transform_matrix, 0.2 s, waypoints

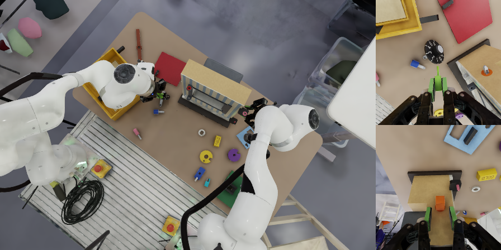R 684 -192 160, -8 52 -85, -99 -16 0, 32. L 517 173 164, 17 -14 -98, 94 -26 20, 12. Camera 361 -111 1267, 11 8 -99, 59 -81 0
right matrix: 0.136 -0.987 -0.084 0.684 -0.842 -0.160 0.515 -0.192 -0.522 0.000 -0.853 0.160; gripper: 0.032
left matrix: 0.278 0.945 0.172 0.517 0.957 -0.257 -0.137 0.173 -0.085 0.203 -0.975 0.164; gripper: 0.012

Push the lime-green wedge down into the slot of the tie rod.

right matrix: 0.137 -0.987 -0.084 0.684 -0.842 -0.161 0.515 -0.192 -0.522 0.000 -0.853 0.160
left matrix: 0.212 0.968 0.133 0.548 0.948 -0.171 -0.269 0.161 -0.238 0.183 -0.954 0.178; gripper: 0.000
